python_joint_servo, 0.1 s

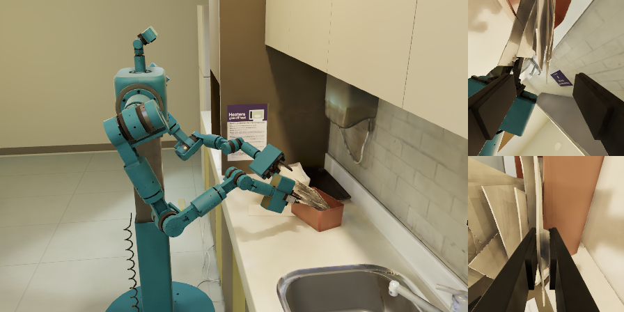R joints 113 -94 68 92 9 -53 -91, 600 -238 117, 79 39 -47, -44 -18 -88, 9. L joints 48 101 -30 -66 -24 20 -146, 577 -129 187, 53 -82 -22, 71 28 65, 54. Camera 125 -1769 884, 13 93 -34, 99 -14 0
right.servo_j([1.968, -1.633, 1.195, 1.611, 0.149, -0.922, -1.593])
right.gripper.move(0.009)
left.servo_j([0.843, 1.768, -0.521, -1.146, -0.411, 0.342, -2.541])
left.gripper.move(0.054)

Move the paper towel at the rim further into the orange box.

right.servo_j([1.982, -1.640, 1.193, 1.610, 0.147, -0.952, -1.584])
right.gripper.move(0.002)
